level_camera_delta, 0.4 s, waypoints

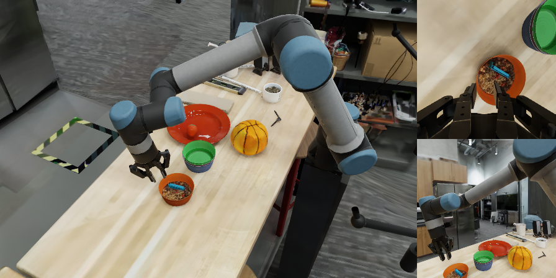R -165 935 829, 23 97 9, 92 -25 32, 27. Camera 1051, 0 68 73, 100 0 0

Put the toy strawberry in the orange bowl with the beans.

R546494651497521513518
